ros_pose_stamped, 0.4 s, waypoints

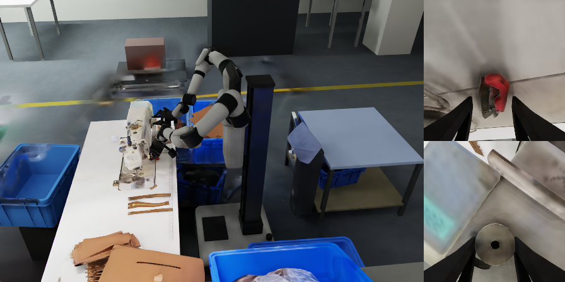R 452 -218 133, 88 -28 -38, 0 81 -59, 37. L 472 -35 12, 44 -14 -89, 30 95 0, 39. Base. Camera 325 1641 1245, -9 -82 -56, -99 11 0
right_pose: {position: {x: 0.4521, y: -0.2179, z: 0.1326}, orientation: {x: -0.159, y: 0.815, z: -0.265, w: 0.490}}
right_gripper: {position: 0.0373}
left_pose: {position: {x: 0.4718, y: -0.0346, z: 0.0120}, orientation: {x: 0.149, y: 0.960, z: -0.034, w: 0.233}}
left_gripper: {position: 0.0387}
base: {forward: 0.0000, left: 0.0000, turn_left: 0.000}

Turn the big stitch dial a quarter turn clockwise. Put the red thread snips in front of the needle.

right_pose: {position: {x: 0.4518, y: -0.2197, z: 0.1325}, orientation: {x: -0.054, y: 0.852, z: -0.093, w: 0.512}}
right_gripper: {position: 0.0314}
left_pose: {position: {x: 0.4713, y: -0.0355, z: 0.0118}, orientation: {x: 0.149, y: 0.960, z: -0.035, w: 0.233}}
left_gripper: {position: 0.0214}
base: {forward: 0.0000, left: 0.0000, turn_left: -0.002}
